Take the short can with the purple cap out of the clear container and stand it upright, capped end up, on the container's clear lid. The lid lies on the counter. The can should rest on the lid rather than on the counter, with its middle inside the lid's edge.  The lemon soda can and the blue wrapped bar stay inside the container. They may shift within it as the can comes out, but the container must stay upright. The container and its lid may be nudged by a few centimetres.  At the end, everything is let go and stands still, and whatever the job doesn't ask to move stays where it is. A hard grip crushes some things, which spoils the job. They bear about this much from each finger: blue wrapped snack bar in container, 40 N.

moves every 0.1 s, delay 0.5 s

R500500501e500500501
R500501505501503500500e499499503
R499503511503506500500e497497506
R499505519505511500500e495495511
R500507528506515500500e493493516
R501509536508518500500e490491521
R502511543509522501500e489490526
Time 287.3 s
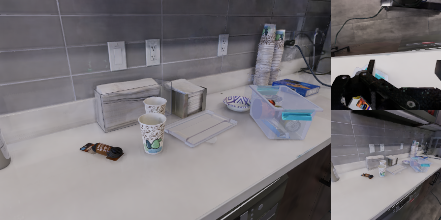C524 R597510360521598498411518459088e629446251

R503512548510525501500e488489530
R503513553511528501500e487488534
R504514557512530502500e487488539
R504516560512532503500e487489542
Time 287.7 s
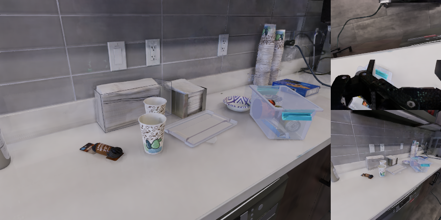C524 R596512365520598501407519470088e628444254

R505518563512534504500e487490545
R507521564513535504500e487491548
R508523566513536505500e487493550
R509526565513537506500e488495551
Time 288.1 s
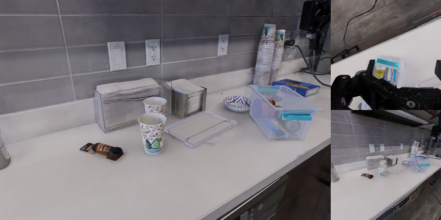C524 R596518380519598507402519502088e624441263

R510527565513537507500e490497552
R511529564513537507500e491499553
R511530562513536508500e493502553
R511531560513536509500e494504552
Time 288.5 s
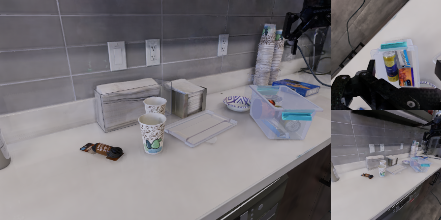C524 R597524395517598513407512533088e621439273

R512532557513535509500e495506550
R513532554512534510500e496508549
R513532551511533510500e498509547
R513531547511531511500e499510545
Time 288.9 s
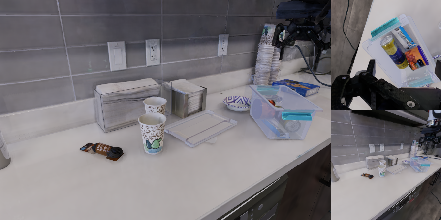C524 R600534414515596521428496569088e618439288

R513530544510529510500e500511542
R513528539509527510500e501512538
R511525535508524509500e501512535
R509522531508521509500e501511531
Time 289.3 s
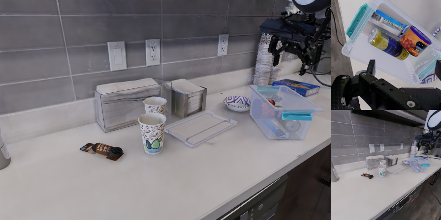C524 R603544427514595527453482587088e617440300

R507519527507518508500e502510526
R506515523506515507500e502509522
R506511519505512505500e502507517
R505506515503509503500e501506512
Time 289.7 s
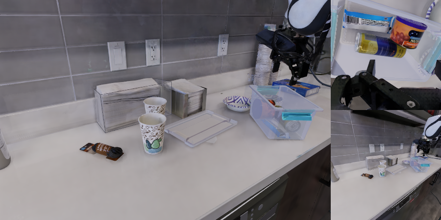C524 R607553437512594532481470594088e617443310

R503502511502505502500e501504508
R502499508502503501500
R502498507
R502498506
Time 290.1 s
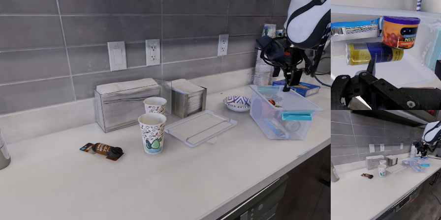C524 R609559443510593535500464593088e618445317

R502498505
R502498504
R502499503
R501500502
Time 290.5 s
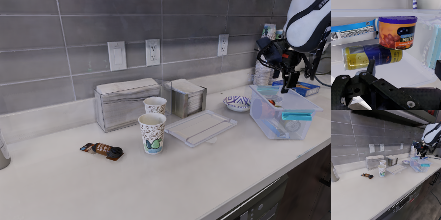C524 R609560444510593536503464593088e618446318

hold
hold
hold
hold
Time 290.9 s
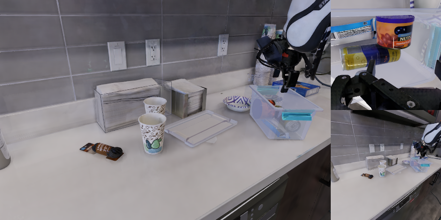C524 R609560445510592537504463593088e618446319

hold
R498511504498500500500
R496522509497499500500
R493536513495499500500
R491545515494498500500
R492539514495498500500
R492538516495499500500
R493536517495499500500
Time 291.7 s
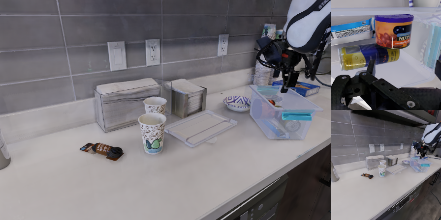C524 R609562446510593536504464593088e618448322

R494526514496499500500
R495525512496499499500
R496523510496499499500
R497517507496499499500
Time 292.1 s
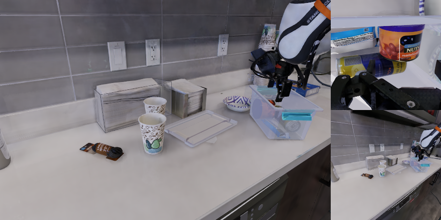C524 R607573449509595531504468595088e618453329

R497516505496499499500
R497515504496499499500
R498512502496499499500
R498511501496499499500
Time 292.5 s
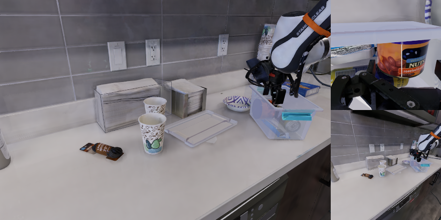C524 R606582452509595529504471596088e617458337

R499510500496499499500
R499509500496499499500
R499510499496499499500
R499514498496499499500
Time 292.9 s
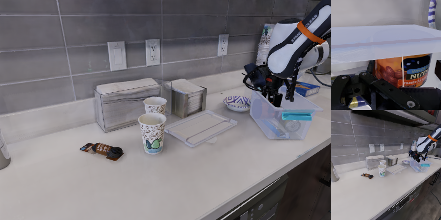C524 R606587454509596527504472596088e617461340

R499515497496499499500
R499516497496499499500
R499515497496499499500
R499515496496499499500
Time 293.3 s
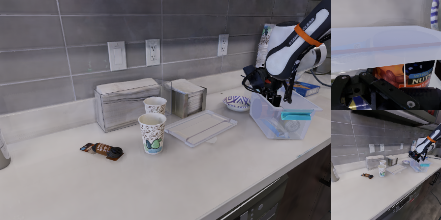C524 R606588455509596527504473596088e617463342

R499515496496499499500
R499515495496498499500
R499515495496498499500
R499515495496498499500
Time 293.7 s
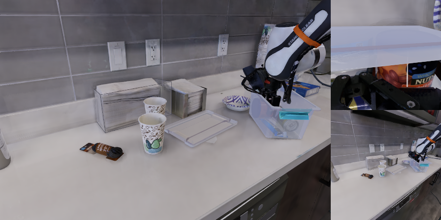C524 R606589456509596526504473596088e617463342

R499515495496498499500
R499515495496498499500
R499515495496498499500
R499509497501499499500
R500503499506499499500
R499504499508499499500
R499504496509499499500
R500505495507499499500
R500506495505500499500
R501506496501500499500
R502506497
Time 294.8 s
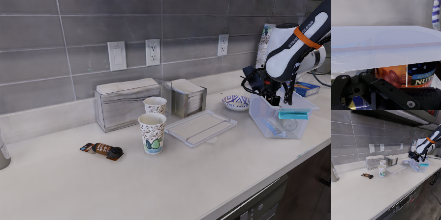C524 R606589457509595531503469595088e617463343

R502505498498500499500
R502505499497500499500
R502504499496500499500
R502504499495500499500
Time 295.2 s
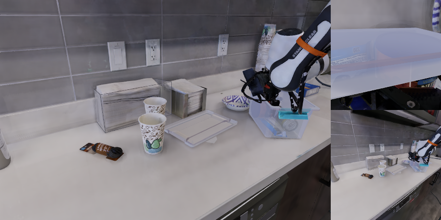C524 R605591457509593537503463593088e615464343

R501502498495500500500
R500502498496500500500
R500502498497500500500
R501502499497499500500
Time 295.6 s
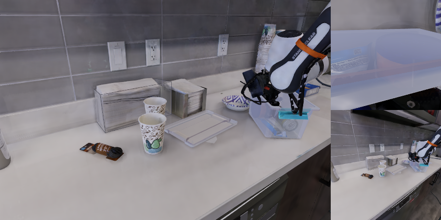C524 R606592457509593536503464593088e615464343

R501502499
R501502499
hold
hold
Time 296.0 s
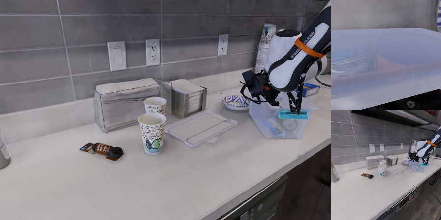C524 R606592457510594534503466594088e615465344

hold
R500501500500500500460
R500501500500500500460
R500501499500500500460
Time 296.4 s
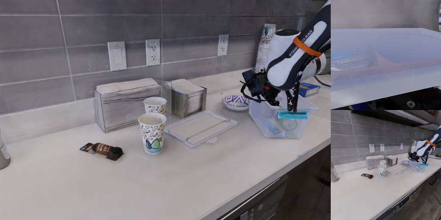C524 R606593457510594532503467595088e615465344

R500501499500500500460
R500501499500500500460
R500501499500500500460
hold
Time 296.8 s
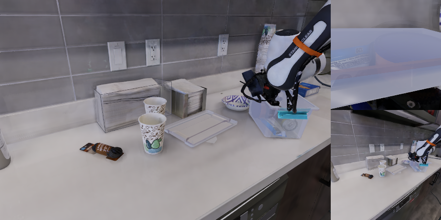C524 R606593457510594532502468595085e615465344

hold
hold
hold
hold
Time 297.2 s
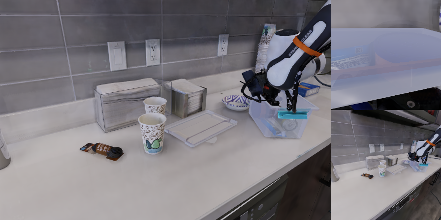C524 R606593457510594532502468595085e616464343

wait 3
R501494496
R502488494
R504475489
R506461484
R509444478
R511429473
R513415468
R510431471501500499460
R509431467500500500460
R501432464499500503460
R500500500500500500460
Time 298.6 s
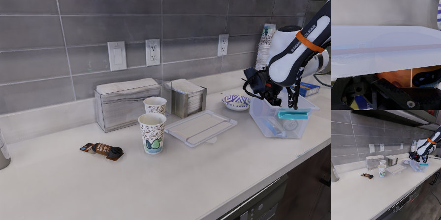C524 R608583455509594532502468595078e617459338

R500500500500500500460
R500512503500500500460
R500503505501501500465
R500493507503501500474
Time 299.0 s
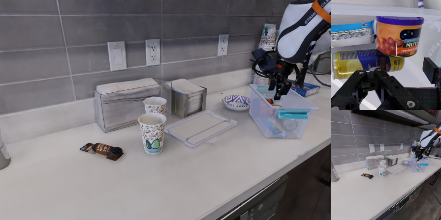C524 R610566450509594532503468595049e619452329

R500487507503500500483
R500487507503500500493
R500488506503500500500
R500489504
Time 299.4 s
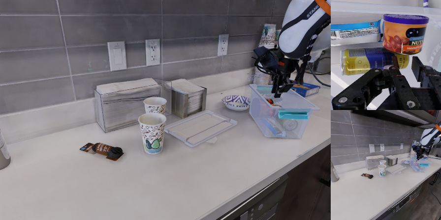C524 R610571448508595529503471596013e619451328

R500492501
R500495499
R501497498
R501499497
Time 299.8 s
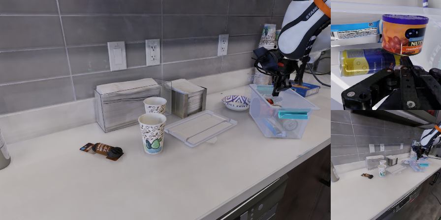C524 R610569450508595530503469595000e619452328

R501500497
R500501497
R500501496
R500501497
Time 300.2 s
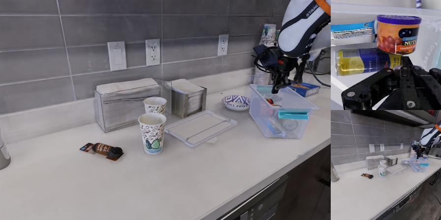C524 R610567451508594532502468595000e619451328

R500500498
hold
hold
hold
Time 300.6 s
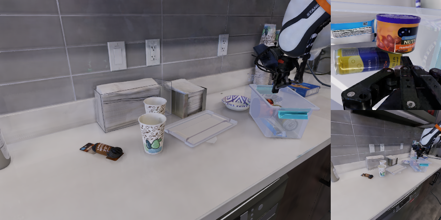C524 R610567450508594532502468595000e619451328

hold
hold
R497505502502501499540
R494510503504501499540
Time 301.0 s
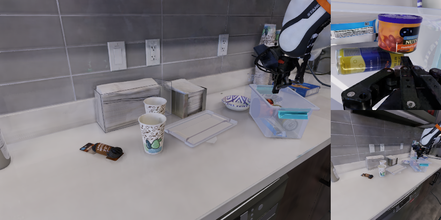C524 R610567450508594532503468595000e619451327

R494511503504501499540
R493513504504501499540
R494514506503501499540
R495514507503501499540
R496512507503501499540
R497512508503501499540
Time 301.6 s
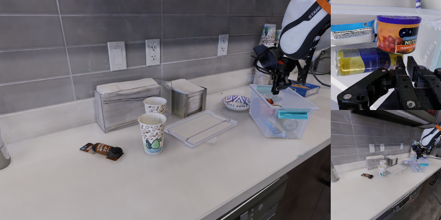C524 R609568450509593534503465594021e619451327

R497512508503501499532
R497511508503501499523
R497511507503501499515
R498510507502501499506
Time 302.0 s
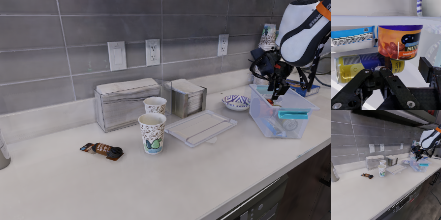C524 R607571450510592537504462593056e618452328

R499508506
R500506506
R500505506
R500504506
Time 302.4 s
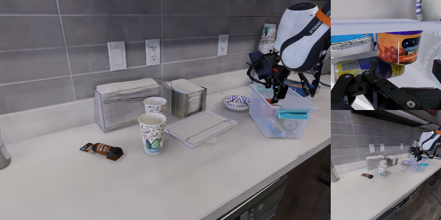C524 R606573451511591540505460591089e617452329

R500504506
R500503506
R500501506
R500500505
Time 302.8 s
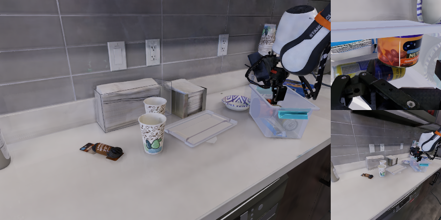C524 R606574451511591540505459591089e616453330

R500499503
hold
hold
hold
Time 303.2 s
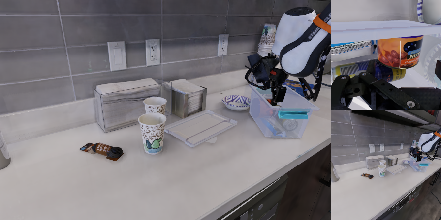C524 R606575452512591540505459591089e615454331

hold
hold
hold
hold
